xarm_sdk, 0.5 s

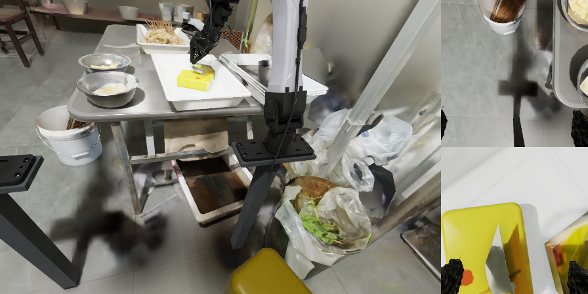R 438 -181 102, 28 34 -90, 85 -52 7, 81. L 271 358 312, 45 0 -90, 2 -100 1, 94. Camera -334 -31 342, 71 -28 -64, -26 -96 13
right.set_servo_cartesian([438.1, -180.7, 102.3, 175.6, -25.9, 60.8])
right.set_gripper_position(732)
left.set_servo_cartesian([271.3, 358.1, 312.2, 179.3, -26.4, 1.7])
left.set_gripper_position(850)

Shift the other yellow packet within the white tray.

right.set_servo_cartesian([414.0, -176.1, 80.8, 179.0, -24.1, 67.7])
right.set_gripper_position(727)
left.set_servo_cartesian([271.2, 358.1, 312.2, 179.3, -26.4, 1.7])
